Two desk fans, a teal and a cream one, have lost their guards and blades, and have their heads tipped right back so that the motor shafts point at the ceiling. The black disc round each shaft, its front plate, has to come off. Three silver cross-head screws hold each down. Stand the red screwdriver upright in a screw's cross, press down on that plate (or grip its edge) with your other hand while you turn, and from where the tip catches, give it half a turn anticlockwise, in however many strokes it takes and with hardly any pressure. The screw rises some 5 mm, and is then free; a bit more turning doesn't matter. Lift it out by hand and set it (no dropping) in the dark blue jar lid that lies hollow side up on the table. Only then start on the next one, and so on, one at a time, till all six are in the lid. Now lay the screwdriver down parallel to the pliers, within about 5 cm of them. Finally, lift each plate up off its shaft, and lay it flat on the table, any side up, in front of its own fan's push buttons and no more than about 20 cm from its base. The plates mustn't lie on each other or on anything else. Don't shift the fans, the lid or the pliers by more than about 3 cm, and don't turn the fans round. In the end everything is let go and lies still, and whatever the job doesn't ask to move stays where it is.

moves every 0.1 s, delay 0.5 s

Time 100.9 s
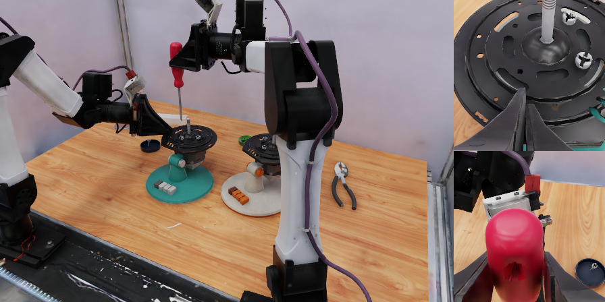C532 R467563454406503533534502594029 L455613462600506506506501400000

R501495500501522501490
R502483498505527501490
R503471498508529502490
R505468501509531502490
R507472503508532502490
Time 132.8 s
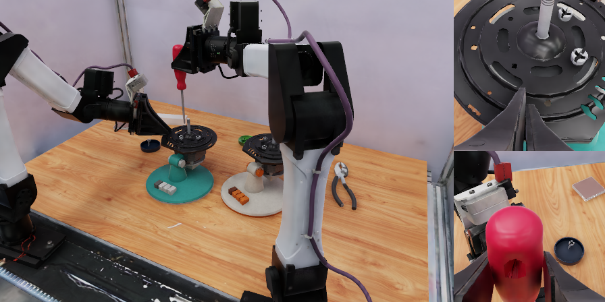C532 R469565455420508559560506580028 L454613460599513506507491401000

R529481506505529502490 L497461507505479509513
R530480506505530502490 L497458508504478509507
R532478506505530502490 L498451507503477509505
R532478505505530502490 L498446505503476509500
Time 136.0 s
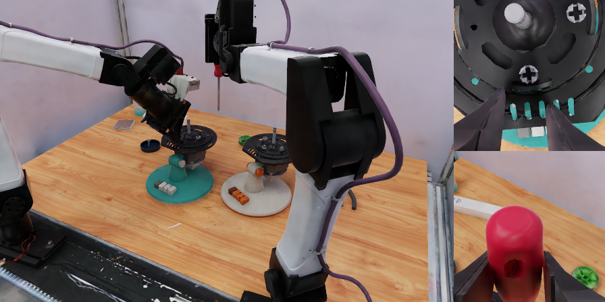C532 R492558457488504599599501512028 L463609449545570556575504434026

L500497500
hold
L499502499
L499502499
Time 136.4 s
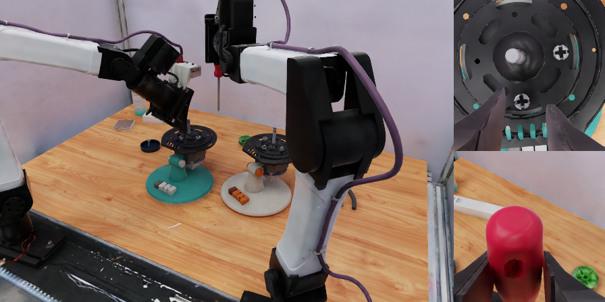C532 R492558458488504599599501512028 L466604452550563560576501435026

L499502499
L499502499
L499502499
L499502499
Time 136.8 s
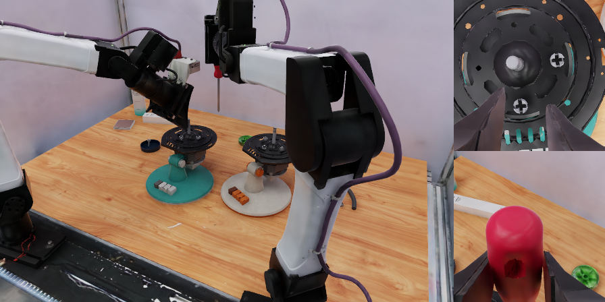C532 R492558458488504599599501512028 L467602452551561560576500435026

L499502500
L499502500
L499502500
L499502500
L499502499
L499502499
L498508501
L497513504
L497517505
L498519504
L498516505
L500515504
L501516503
L501517502
L501515501
L501515501
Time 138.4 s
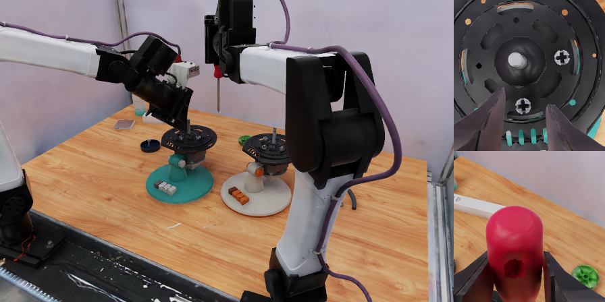C532 R492558458488504599599501512028 L466605452551561560576500436026

L501516501
L500515501
L500515501
L500513501
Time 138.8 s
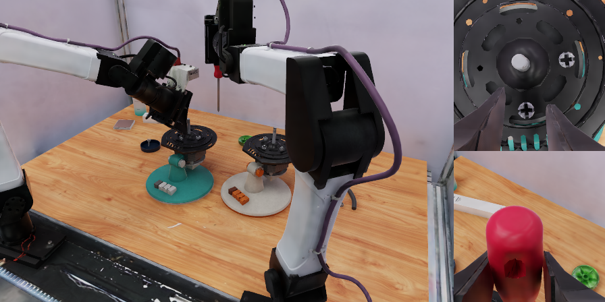C532 R492558458488504599599501512028 L466607453551561561577500436026

L500513501
L500513501
L500513501
L500512501
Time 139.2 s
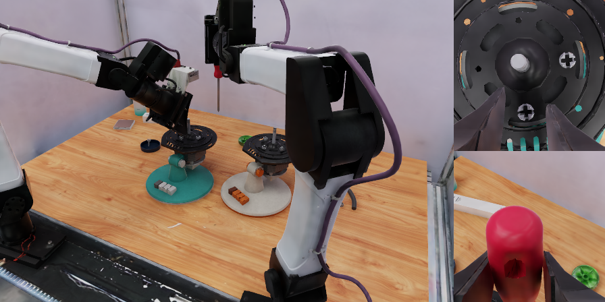C532 R492558458488504599599501512028 L466608453551560561577500436026

L500509500
L500505499
hold
hold
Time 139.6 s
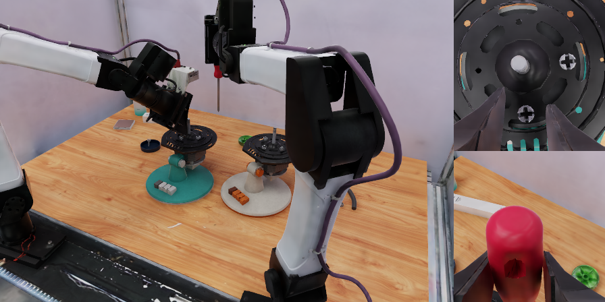C532 R492558458488504599599501512028 L466609453551560561577500436026

hold
hold
L500499500500500500481
L501499499500500500481
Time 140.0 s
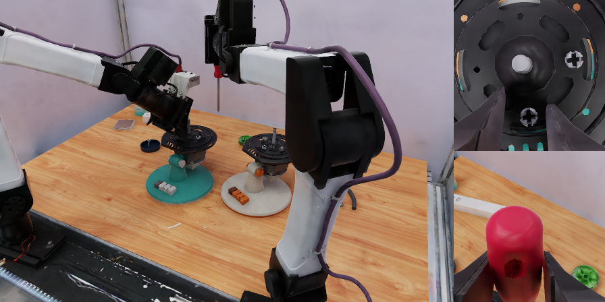C532 R492558458488504599599501512028 L466611453551562560576501435026

L501499499500500500486
hold
hold
hold
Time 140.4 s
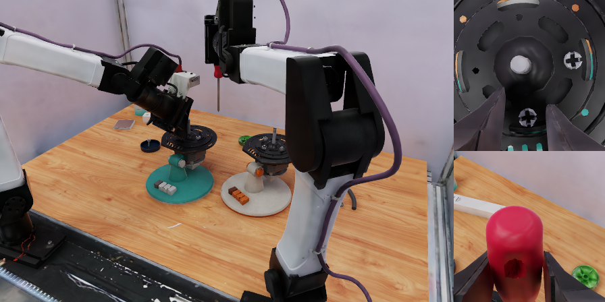C532 R492558458488504599599501512028 L466611453551562560576501435021

L501498499
L501497499
L502495500500499499500
L502492500
L503489501501499498500
L503487502
L503486502
L503484502501499497500
L504481503502499497500
L504481503502499497500
L505478503502499496500
L506477503503499496500
L505478503503499495500
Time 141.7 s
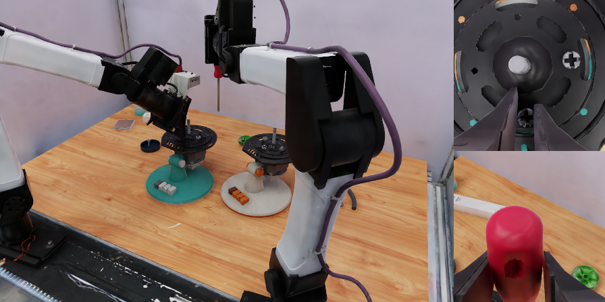C532 R492558458488504599599501512028 L466611453551562560576501435010

L505480503503499495500
L505481504503499495500
L505481504503499495500
L505481503503499495500
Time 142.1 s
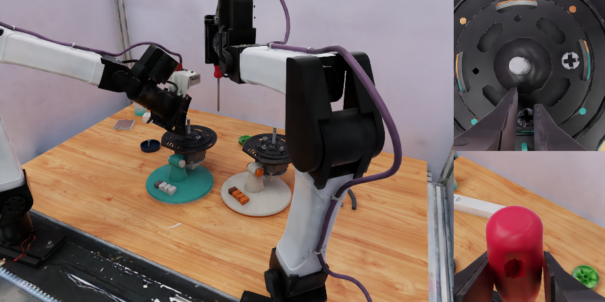C532 R492558458488504599599501512028 L466610453551562560576501435010

L505481504503499495500
L505482504503499495500
L504484504503499496500
L504488504503499496500
L502495502
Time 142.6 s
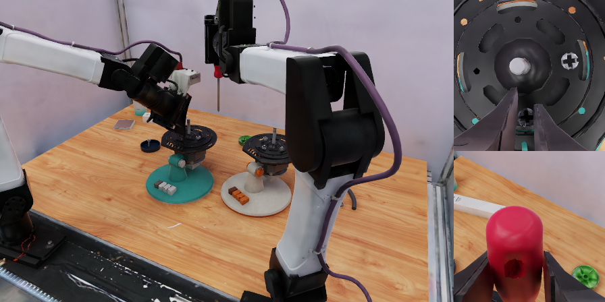C532 R492558458488504599599501512028 L466609453551562560576501434010

L497508499
L495514498497499504500
L495515497497500505500
L495515497497500505500
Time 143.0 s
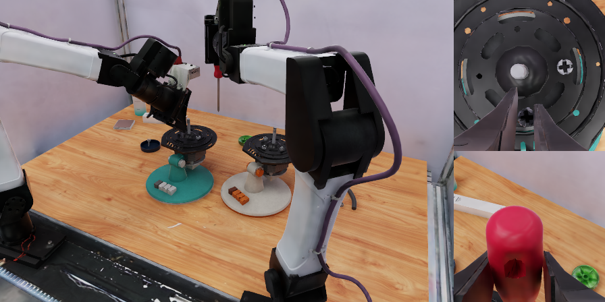C532 R492558458488504599599501512028 L468602455555556562576498435010

L495515496497500505500
L495514497497500505500
L495514497497500504500
L496511498498500503500
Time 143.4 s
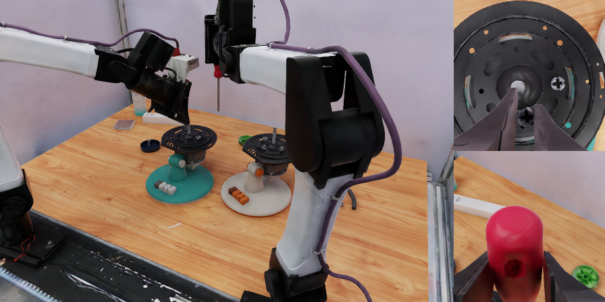C532 R492558458488504599599501512028 L468601455555555563576498435010

L498507498
hold
hold
hold
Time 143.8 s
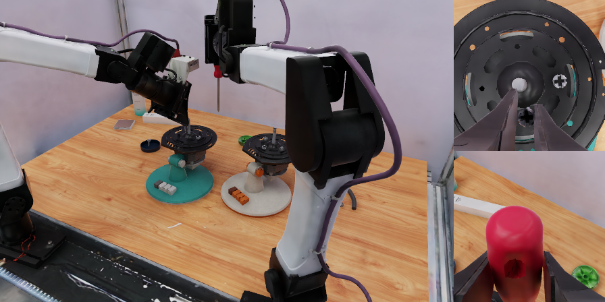C532 R492558458488504599599501512028 L468603455554557562576499436010

L501498501
hold
hold
hold
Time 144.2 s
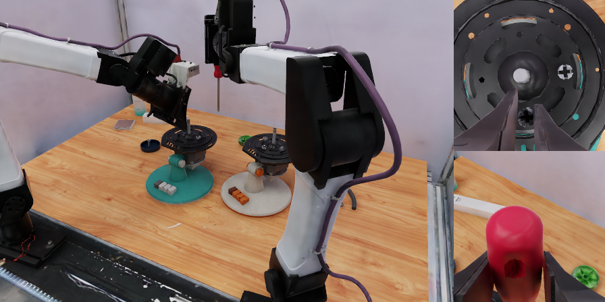C532 R492558458488504599599501512028 L467605454552559562577499436010

L501489500499501502500
L501479500497501504500
L501465500497501503500
L501456500
R498500500500505500490 L486472506497502503500
R496500499500509500490 L473491513495503505500
R495500499500514500490 L462506520494504507500
R499502501499513500490 L469505516496504505500
R504505503499516500490 L474506514496507504500
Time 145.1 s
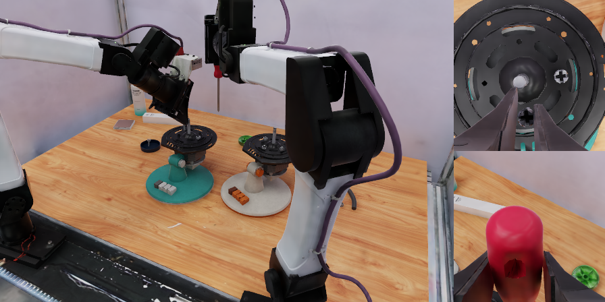C532 R492558458488504599599501512028 L468597455552560561577500436010

R506507503499518500490 L477510514496509504500
R504506502499520500490 L474514518495510505500
R502505501499520500490 L473522524494509506500
R503503501499521500490 L479530524493510507500
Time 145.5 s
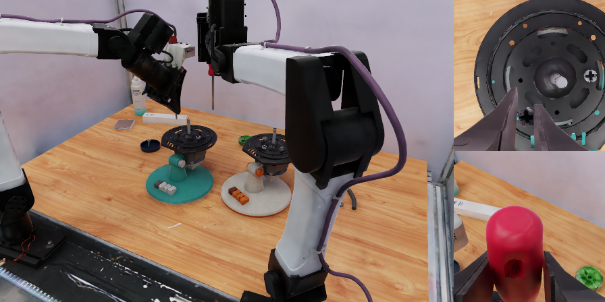C532 R487556456493503600600501507028 L459596462546565561579501439010

R506503500500522500490 L484534523492511506500
R506504500500523500490 L487532524493512505500
R505506499499522500490 L488526527495511504500
R504506499499522500490 L491522529496511503500
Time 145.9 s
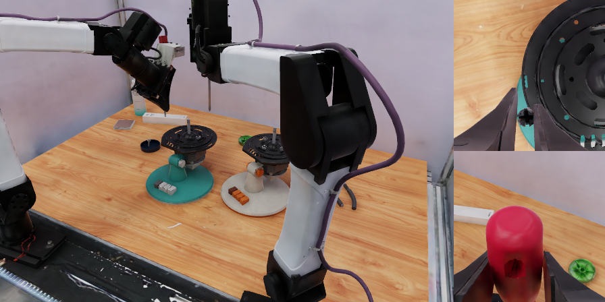C532 R485557456505504600600501495028 L451599470546568558578501437010

R507505499499518500490 L497510522498510501500
R507505498499518500490 L496511522498510501500
R506506497499518500490 L494513522497509501500
R503507497499519499490 L492517527497509501500
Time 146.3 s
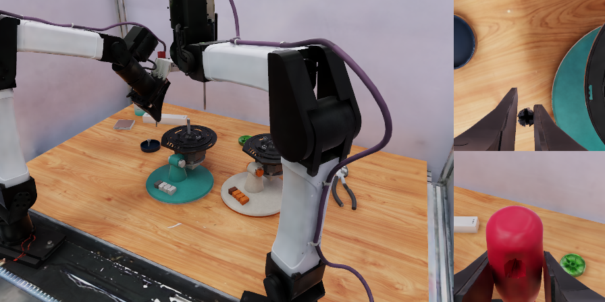C532 R483557456522503598598501478028 L445612478542577548575502434010

R501509497498515499490 L493515521497508501500
R502511497498515499490 L493515515497507501500
R504509498498514498490 L497510511499507499500
R504508497498514499490 L499507512500506498500
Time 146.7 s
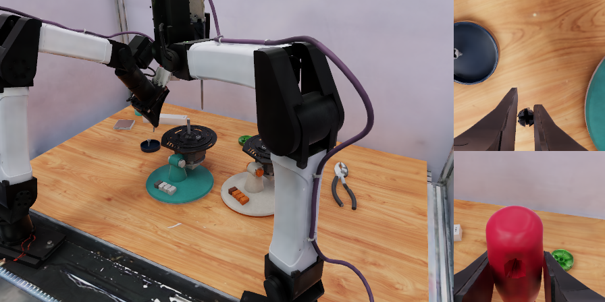C532 R482556456536502593593502464028 L443619486541580544571502430010

R503509497497512498490 L498507513501505497500
R503510497497510498490 L499505514502505497500
R503511498497509497490 L502501513503505496500
R503512498496508497490 L503500512503505496500
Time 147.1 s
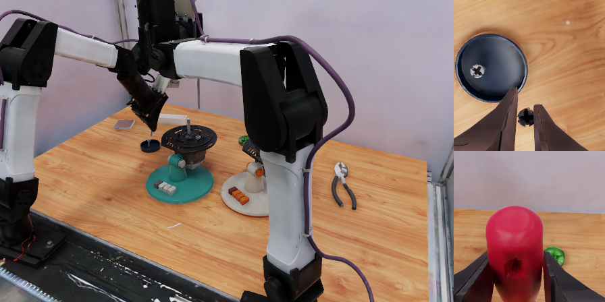C532 R480556456546502589589503454028 L439627491539583540570502428010

R502513499496507497490 L503499510502504496500
R499512498496510497490 L503499508502504497500
R497513497496514497490 L503497507501504497500
R495513496495516497490 L504495506502504497500
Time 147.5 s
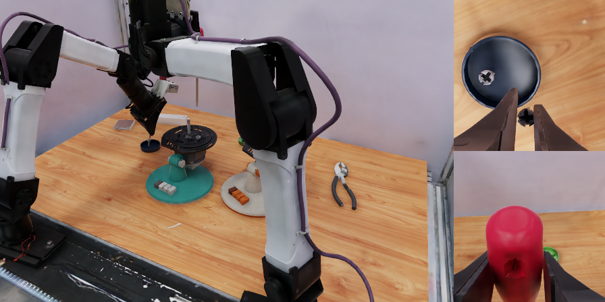C532 R480555455553501584584504447028 L437631494538584538569501428010

R498516496494513496490 L505494505502504497500
R502516496494509495490 L504493505502504496500
R506515496494506495490 L504493505502504496500
R506514497495504495490 L504494505501503497500
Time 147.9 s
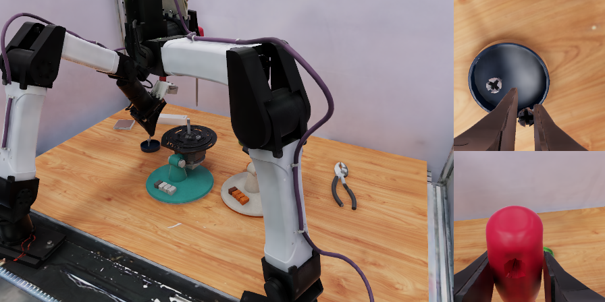C532 R479554455559501581580506441028 L437632495539584539569502427010

R504514498495503495490 L503494505501502498500
R504514499495503495490 L503495503
R503514499495502495490
R502513500495502496490 L500503497
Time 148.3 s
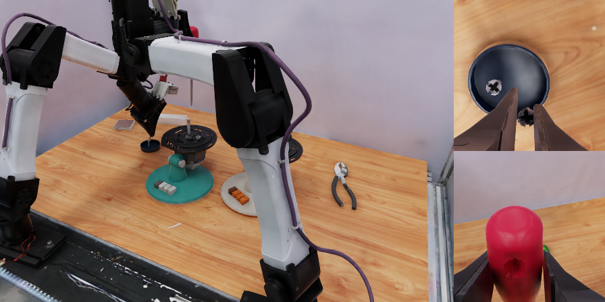C532 R477555455566502575575506434028 L437632495541583538567501426010

R501513501496501496490 L499503498
R500510501497500497490 L499503498
R500506501 L499503498
L499502498
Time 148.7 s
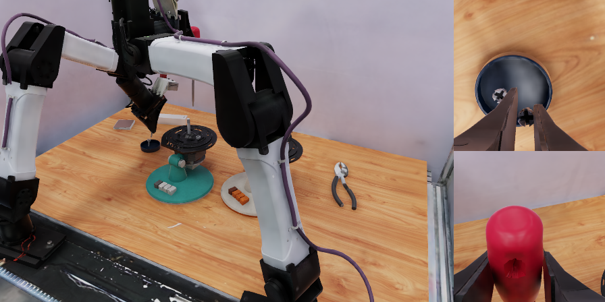C532 R478555454567502574574505433028 L438630497543582539566501425010

R500497501 L499501498
R500497501 L499501498
R500497501 L499500498
R500497501 L499501498
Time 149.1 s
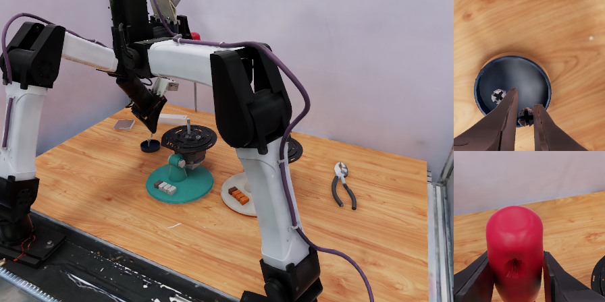C532 R478558454568503573573499432028 L438631497543582538566501425010

R500497501
R500497501
R500498500
R500498500
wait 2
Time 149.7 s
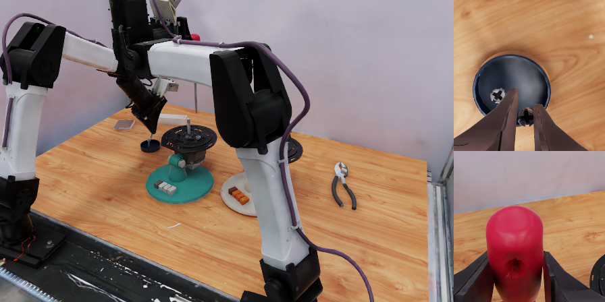C532 R478558454568503573573499432028 L438631496543582538566500425010

hold
R500509500500498500490 L499501499500507502500
R500520500500496500490 L499501499499514504500
R500529500500496500490 L500501499499521506500
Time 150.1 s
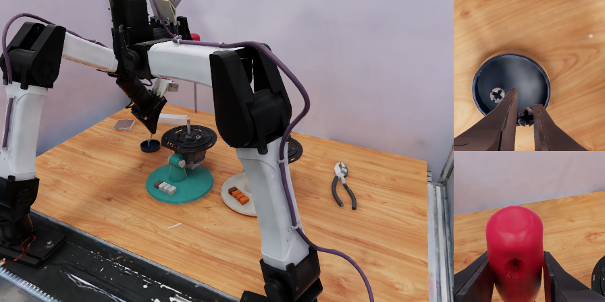C532 R478558454568502573573500432028 L438631496543582538566500425010

R501527499501496501490 L501500500498525506500
R502517498503498504490 L501500498498527506500
R502513497505499505490 L500501496497528507500
R502504497505499505490 L499501494496528507500
R502498497505499505490 L498502494496529507500
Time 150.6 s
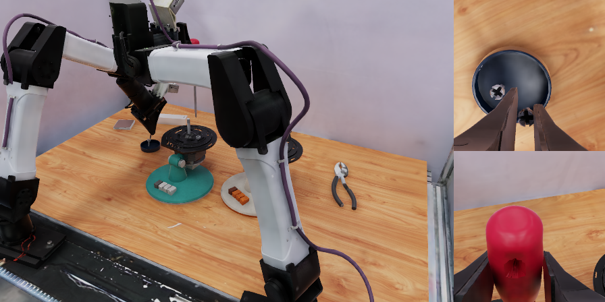C532 R477566455567503575575496434028 L438631496542584534561502420010

R502491497504499504490 L498502492496529507500
R502491497504499504490 L498502491495529506500
R502491497504499504490 L499502491495529506500
R502491498504500504490 L500501491495529506500
